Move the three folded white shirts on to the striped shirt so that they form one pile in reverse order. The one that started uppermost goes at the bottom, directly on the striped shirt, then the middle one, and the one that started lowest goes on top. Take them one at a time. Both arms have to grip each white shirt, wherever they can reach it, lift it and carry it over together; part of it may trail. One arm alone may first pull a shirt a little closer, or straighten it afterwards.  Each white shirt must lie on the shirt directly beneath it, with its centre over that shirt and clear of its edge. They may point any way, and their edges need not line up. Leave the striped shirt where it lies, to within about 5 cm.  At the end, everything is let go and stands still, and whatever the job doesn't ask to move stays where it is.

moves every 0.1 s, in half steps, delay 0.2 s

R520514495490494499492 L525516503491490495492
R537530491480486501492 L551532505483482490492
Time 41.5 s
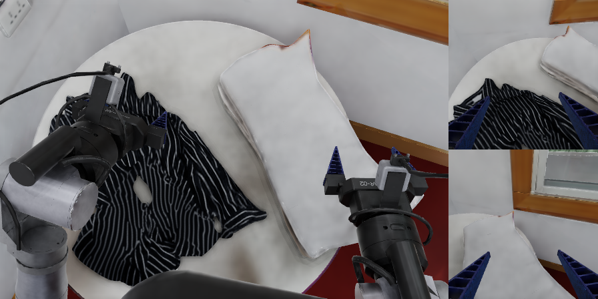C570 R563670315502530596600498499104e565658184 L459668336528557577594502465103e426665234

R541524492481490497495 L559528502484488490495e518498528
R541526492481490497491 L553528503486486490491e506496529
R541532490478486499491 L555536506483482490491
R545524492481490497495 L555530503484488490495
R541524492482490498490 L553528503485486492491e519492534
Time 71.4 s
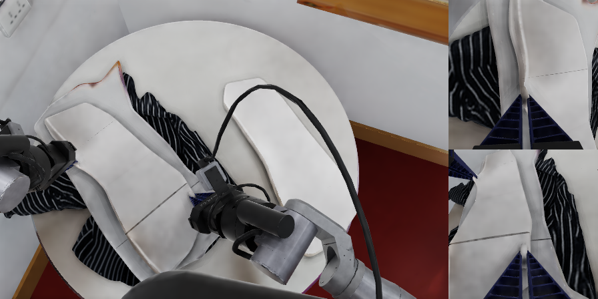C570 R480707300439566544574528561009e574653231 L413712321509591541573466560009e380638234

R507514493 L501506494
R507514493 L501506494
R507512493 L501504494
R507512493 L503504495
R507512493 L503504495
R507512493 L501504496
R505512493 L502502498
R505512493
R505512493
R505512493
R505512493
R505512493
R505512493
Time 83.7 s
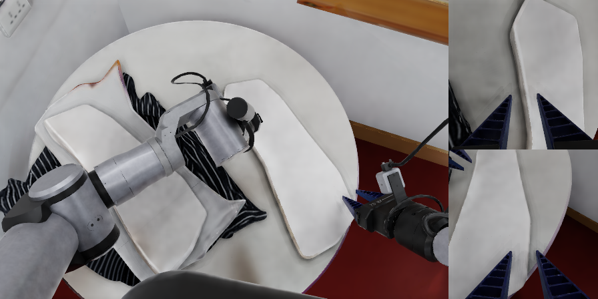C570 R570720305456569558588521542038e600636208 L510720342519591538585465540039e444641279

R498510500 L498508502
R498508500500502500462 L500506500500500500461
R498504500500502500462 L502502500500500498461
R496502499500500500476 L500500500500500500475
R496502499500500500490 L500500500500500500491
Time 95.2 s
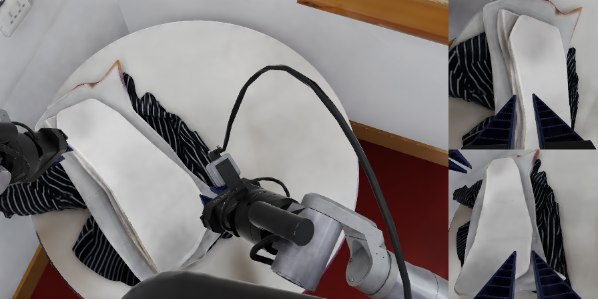C570 R488690298443569544575522562025e583644236 L416694321509591541573466560026e374626237

R565434501 L473434508
R538460501e526476486 L483460506
R510484503e503500494 L492488503
R499500496
hold
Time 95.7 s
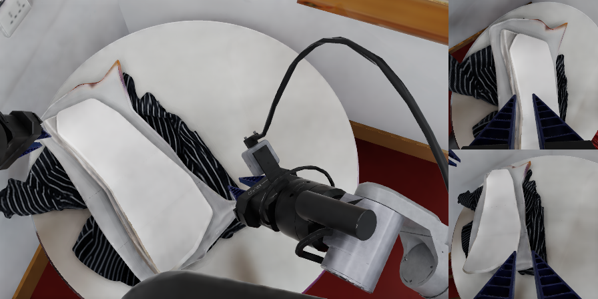C570 R502675298443569545575521562025e595634234 L410679322509590542573465559026e371620237

hold
hold
hold
hold
hold
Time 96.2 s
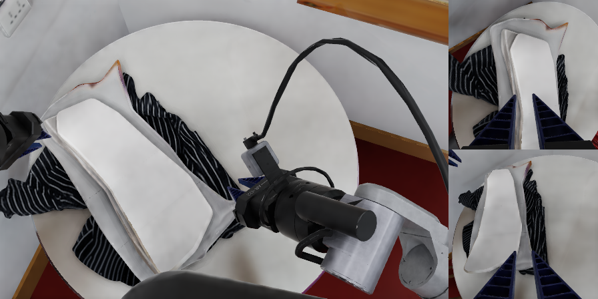C570 R502675298443569545575521562025e595634234 L410680322509590542573465559026e371620237

hold
hold
hold
hold
hold
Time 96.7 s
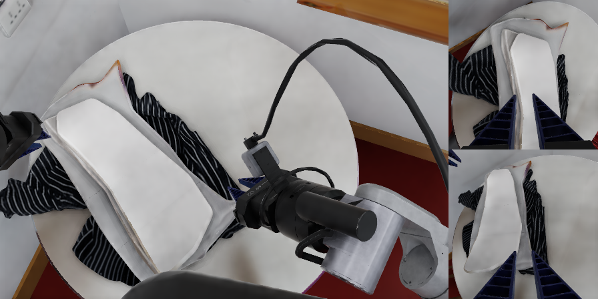C570 R502675298443569545575521562025e595634234 L410680322509590542573465559026e371620237

hold
hold
hold
hold
hold
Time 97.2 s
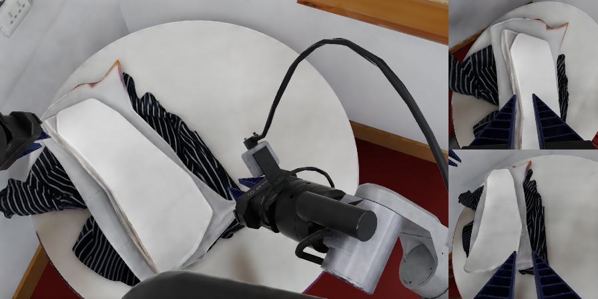C570 R502675298443569545575521562025e595634234 L410680322509590542573465559026e371620237

done
